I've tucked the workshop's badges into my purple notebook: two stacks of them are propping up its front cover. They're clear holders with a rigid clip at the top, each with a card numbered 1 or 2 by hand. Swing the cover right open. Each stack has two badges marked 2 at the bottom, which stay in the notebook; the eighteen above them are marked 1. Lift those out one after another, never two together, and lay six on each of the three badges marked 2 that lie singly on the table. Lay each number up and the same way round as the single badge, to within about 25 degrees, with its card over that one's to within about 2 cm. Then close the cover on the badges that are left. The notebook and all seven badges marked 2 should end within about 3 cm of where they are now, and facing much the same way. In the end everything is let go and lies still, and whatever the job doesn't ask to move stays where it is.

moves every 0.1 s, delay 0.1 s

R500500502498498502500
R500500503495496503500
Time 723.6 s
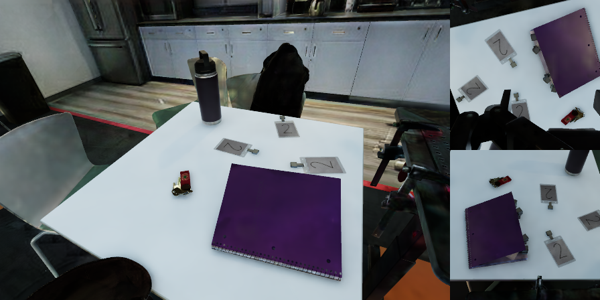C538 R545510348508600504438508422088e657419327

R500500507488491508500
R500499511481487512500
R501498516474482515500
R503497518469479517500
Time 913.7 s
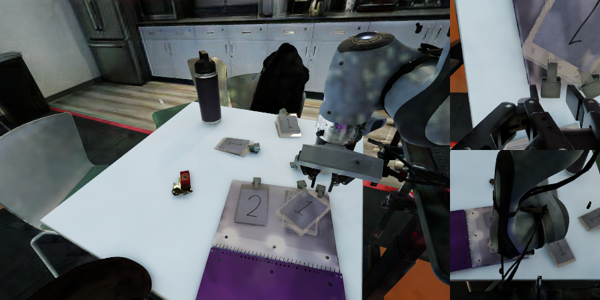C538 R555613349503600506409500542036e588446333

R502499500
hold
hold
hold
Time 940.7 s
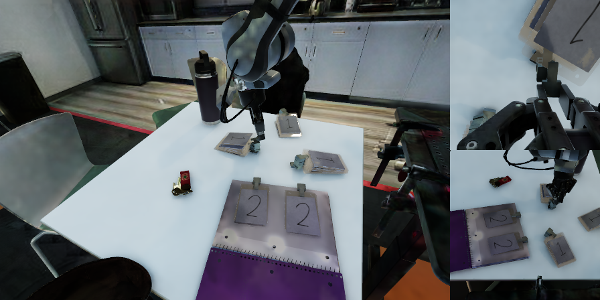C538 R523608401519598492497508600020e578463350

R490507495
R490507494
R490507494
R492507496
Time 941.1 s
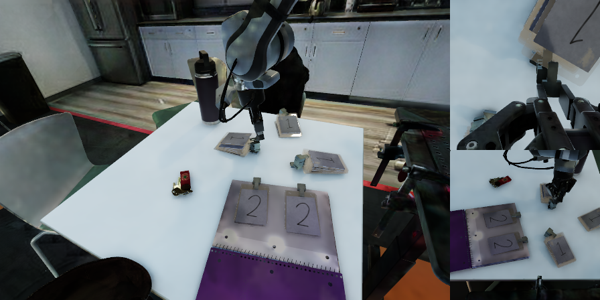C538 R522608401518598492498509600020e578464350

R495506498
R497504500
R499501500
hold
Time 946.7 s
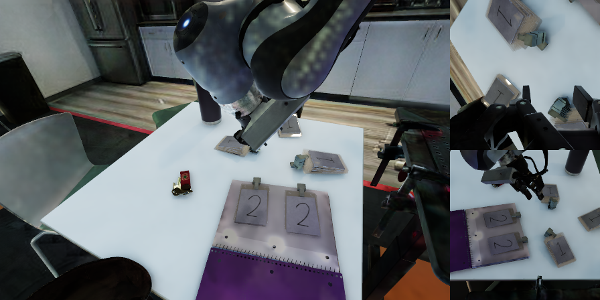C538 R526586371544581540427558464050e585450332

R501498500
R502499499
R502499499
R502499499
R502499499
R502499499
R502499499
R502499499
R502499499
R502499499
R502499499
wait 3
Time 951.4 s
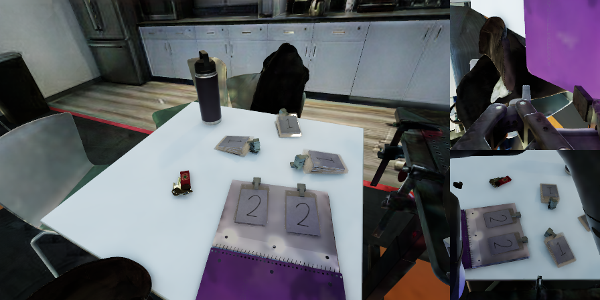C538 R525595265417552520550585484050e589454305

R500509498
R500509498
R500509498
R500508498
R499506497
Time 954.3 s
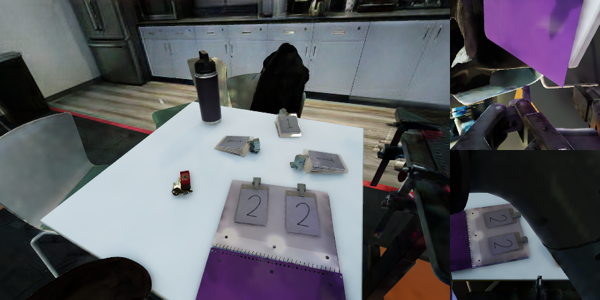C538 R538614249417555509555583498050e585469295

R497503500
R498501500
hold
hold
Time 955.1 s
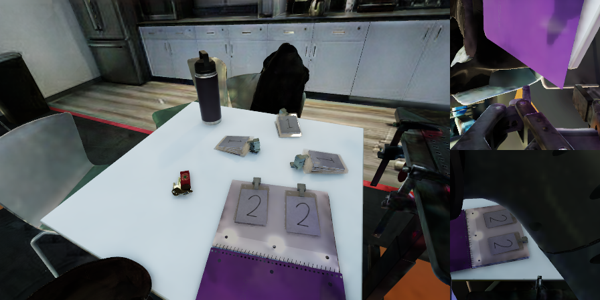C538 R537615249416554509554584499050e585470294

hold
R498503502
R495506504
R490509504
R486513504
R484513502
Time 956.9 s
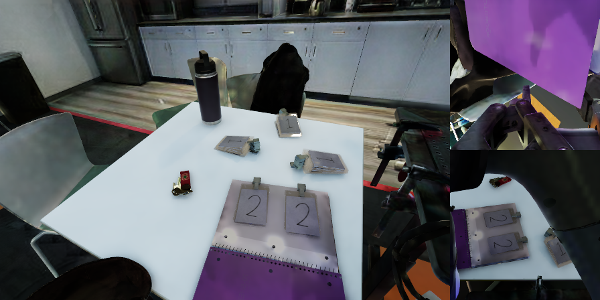C538 R527613252422563505560576475050e582466304

R512456518474516494500
R514456521474519494500
R515456523474522495500
R515460523477523494500
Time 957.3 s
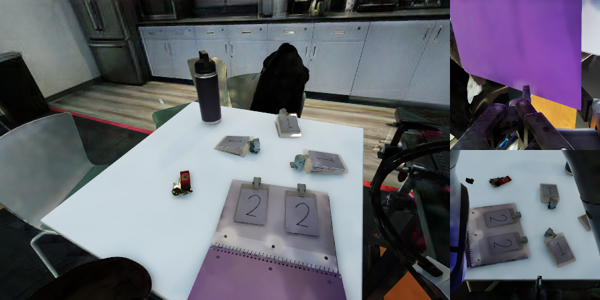C538 R528604255426568502558564450050e583458312

R516465523479524492500
R516470522482522491500
R515474520483521491500
R514477519485519491500
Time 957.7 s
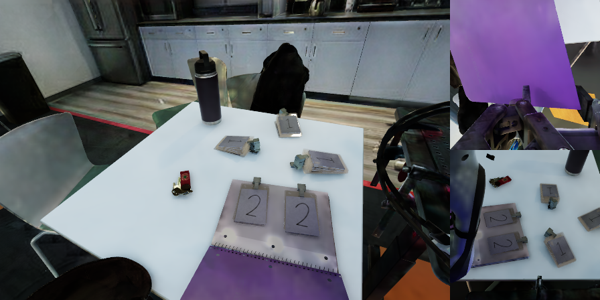C538 R530596260433574503547545424050e587450320

R514479518486517491500
R514480517487515492500
R513481517488514492500
R513482516489513493500
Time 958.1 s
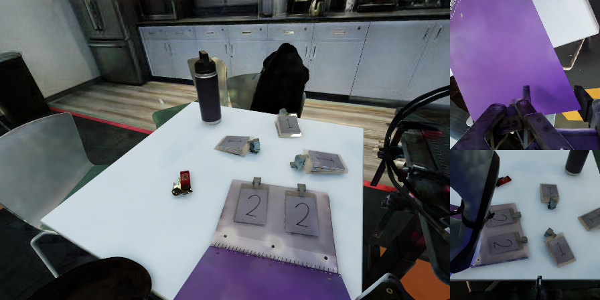C538 R531593264440580503539533414050e589446325

R513482516489512493500
R513482516489512493500
R513481516489511493500
R513481516489511494500
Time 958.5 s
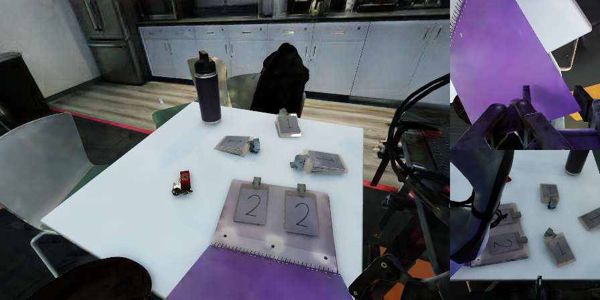C538 R533590267446584500531520407050e592443329

R513480516490511494500
R514479517491512494494
R515478519492514494494
R516475522493516494491
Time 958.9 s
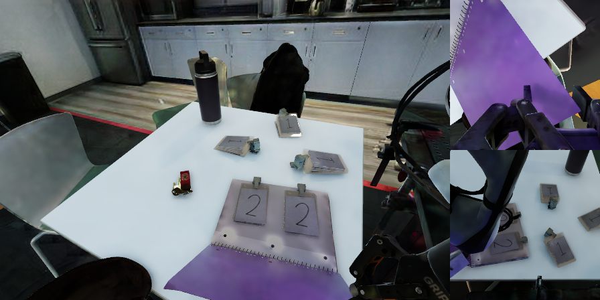C538 R535587271452588497521508403044e595439333

R517473525494518494500
R519472528496519493492
R520471531497519492500
R521472533498516491492
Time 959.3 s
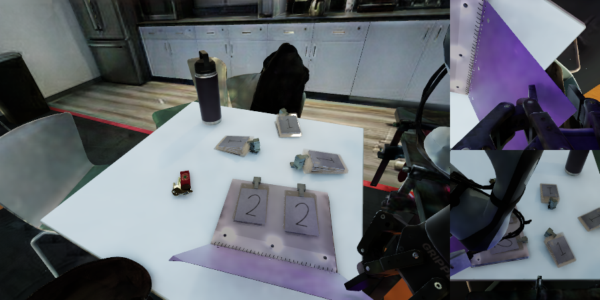C538 R537582277459591501502501400035e601434334

R520473534499514491500
R519476534499512491493
R519479533500510491500
R518483529500507492495
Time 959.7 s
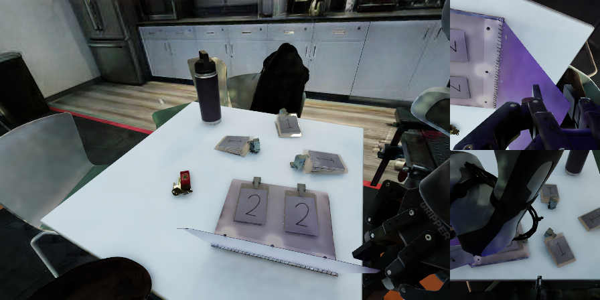C538 R540577284468595504488500401028e609430335

R516486525501505494500
R513489519501503496500
R511491515501502497500
R509493510
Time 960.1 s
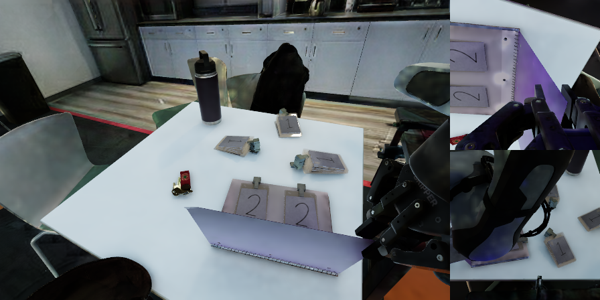C538 R543575290476597506481501402024e615426335

R507494508
R506495506
R505495505
R505495505
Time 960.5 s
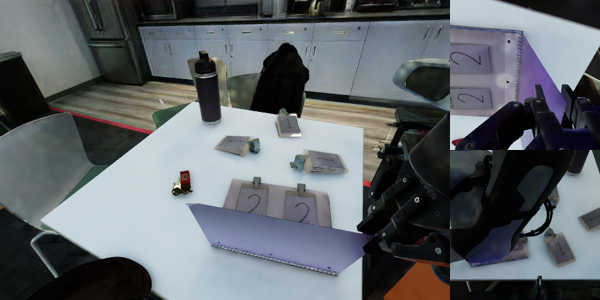C538 R544574291476597507480502402024e616426335

R505495505
R504495505
R503496504
R502497502
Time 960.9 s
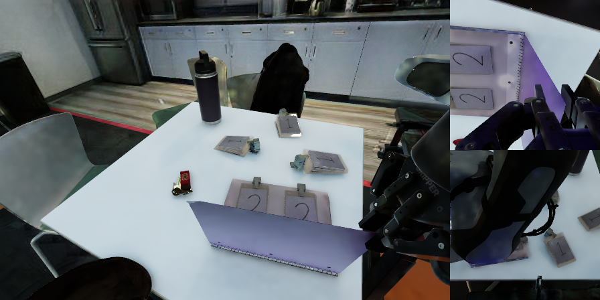C538 R545574292477597507481502402024e617425334

hold
hold
hold
R499501499
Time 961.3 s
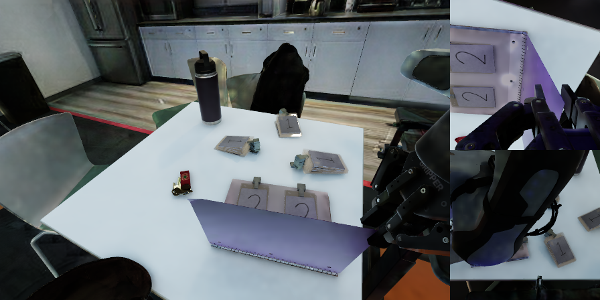C538 R545573292476597507481503402024e619425334

R499501499
R499501499
R499501499
R499502499
R499502499
R499501499
R499501499
R499502499
R499501499
R499501499
R499501499
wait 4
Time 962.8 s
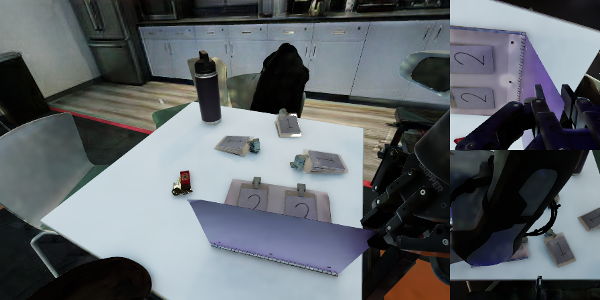C538 R545573292476597507481502402024e619425334

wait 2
R500500503
R501499505500501499500
R503498509500502497495
R505497513500503494495
R509497517499503493500
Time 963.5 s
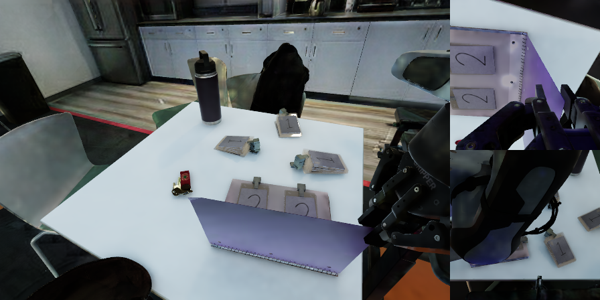C538 R544573293478597506479502402021e619425335

R512497522499503493500
R514497525498503494500
R515497527497502496500
R515497526496501497500
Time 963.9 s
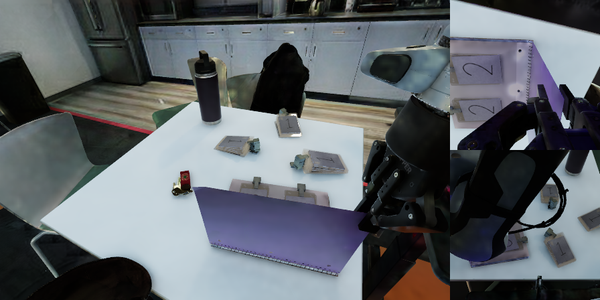C538 R546573299488599501476498403019e620424336

R515498525495501498500
R514499524495500499500
R513499523496500499500
R512501524496499499500
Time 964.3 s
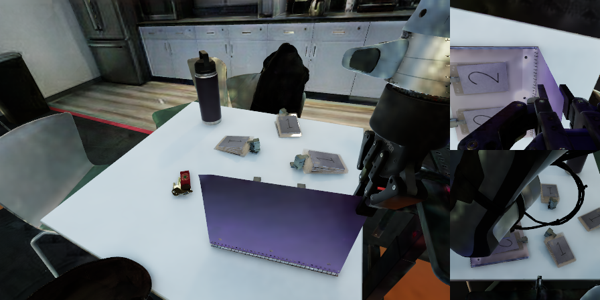C538 R547573304491599494475492404019e623423336

R511502524496499499500
R511504525494499500500
R511505526493499500500
R510508528492498500500
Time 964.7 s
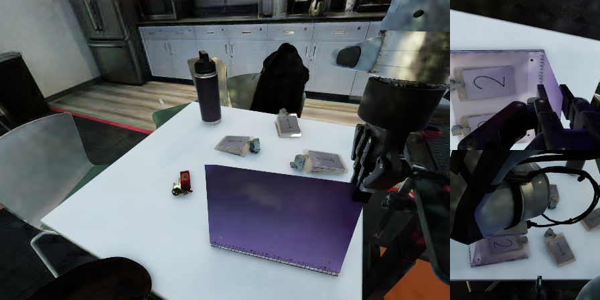C538 R549574311493599486475484404019e624423338

R509511528491498500500
R508514525489498500500
R507515522488499500500
R506516517487499501505
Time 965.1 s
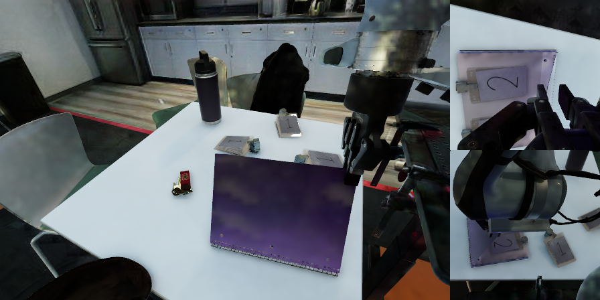C538 R550577321493597478477477405019e623424345

R504515513488500502505
R502515511488500502500
R501515510489500502500
R500515510489500503500
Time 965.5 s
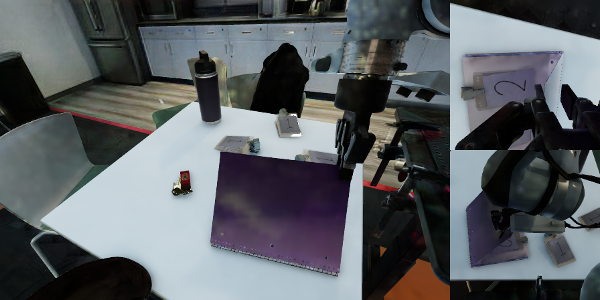C538 R552582328492594467477466409025e621429361

R499515510490499503500
R499516510489499503500
R498517510489499503500
R498518510489500503500
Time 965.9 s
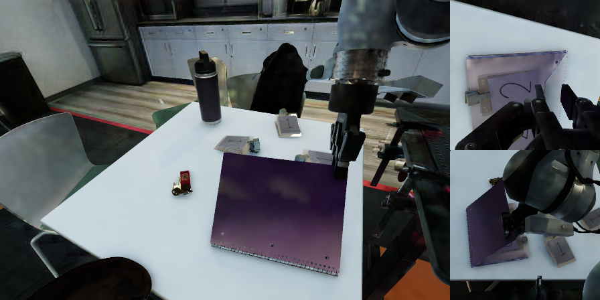C538 R552586332490591459478458412025e621434373

R498518509488500503500
R498520509488500503506
R498521508488499503506
R499523508487499503506
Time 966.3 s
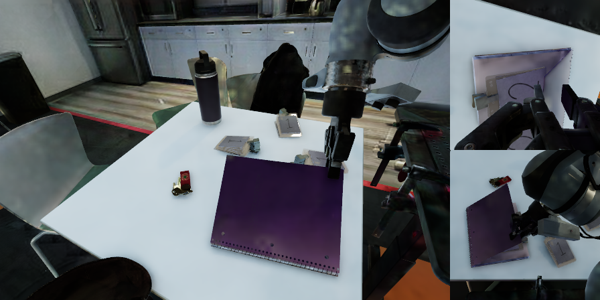C538 R552592338487586450479448417031e622444387

R500525507487498503500
R501527507487498503500
R501530507487499502500
R501530505490499502500
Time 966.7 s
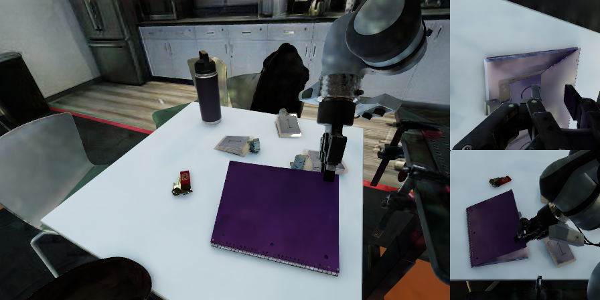C538 R553599341485580443481441422032e624454397

R500530503492499501500
R499524500495498501500
R499517498496498500500
R499510499499497499506
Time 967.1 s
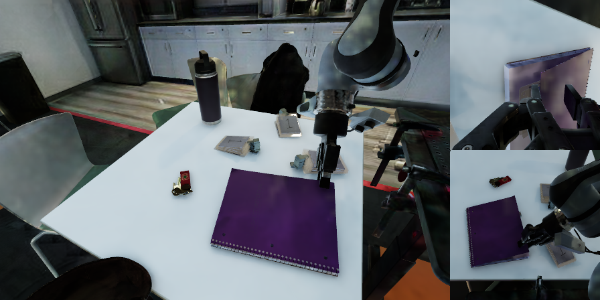C538 R553608344483576437481435427032e626465404

R500506500502497498506
R502504503502497498500
R503503506502497498500
R505501510502498498500
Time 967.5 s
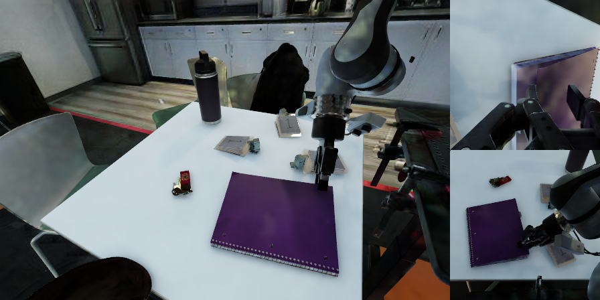C538 R553610345483576437481435426038e625467405

R507499512501498498500
R507498509501498498500
R506496505500497498500
R506496502500497498500
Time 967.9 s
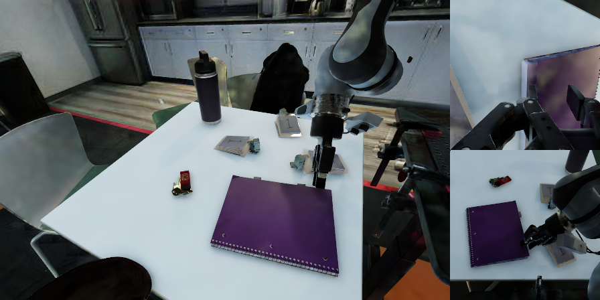C538 R553611348482577438481436426038e626467405

R506496500500497498500
R506496500500497498500
R506496500500497498500
R506496501501498498500
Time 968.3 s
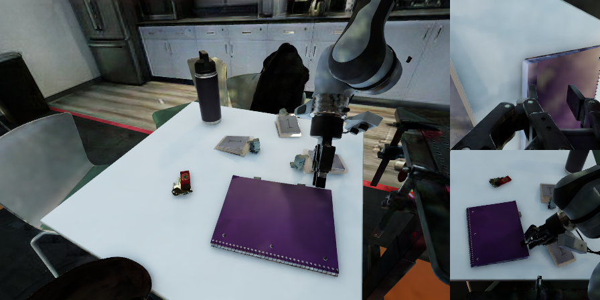C538 R553611348483576438482435426038e626467405

R505496502
R504497501
R503498500
R502499498
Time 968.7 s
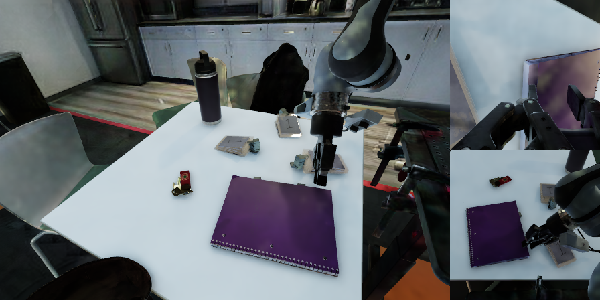C538 R554610349484577438483436425038e626466405

R501500498
R500500498
hold
hold
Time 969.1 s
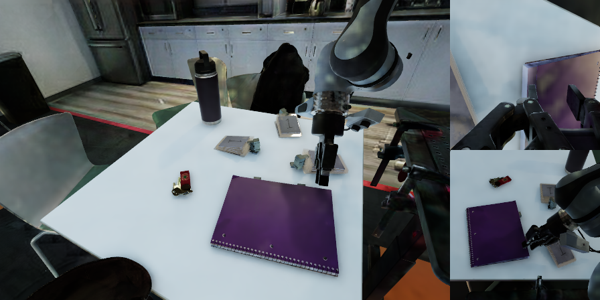C538 R555610348485577438482436425038e626465404

hold
hold
hold
hold
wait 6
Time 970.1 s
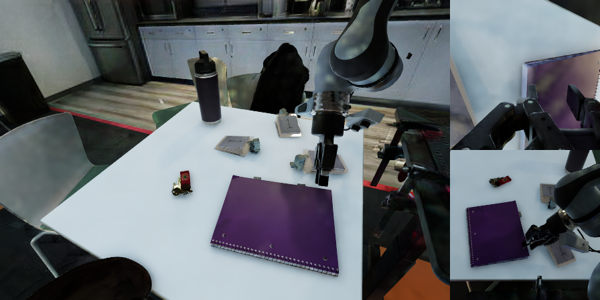C538 R554610348485577438482437425038e626465404

hold
R500497501
R500494502
R501485505502500499500
R502476507504500498500
R504463508512499496540
R508454509519499494540
